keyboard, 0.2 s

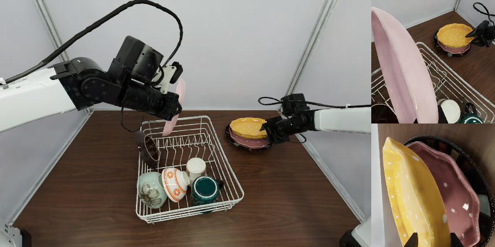R 336 492 530, -19 79 59, 27 62 -74, 32. L -25 270 396, 53 61 59, 80 -12 -59, 9. Camera 582, 0 63 77, 100 0 0

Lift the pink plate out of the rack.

R> d4 r15 s17 k1 L> d5 f4 s2 i2 e2 j4 x9
